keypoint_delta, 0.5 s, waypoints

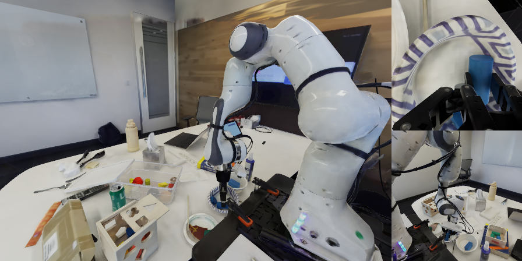R 153 576 592, 7 96 -28, -18 -26 -95, 28. Camera 610, 1 34 94, 100 -3 0

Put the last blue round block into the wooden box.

R492432500497493475508507528
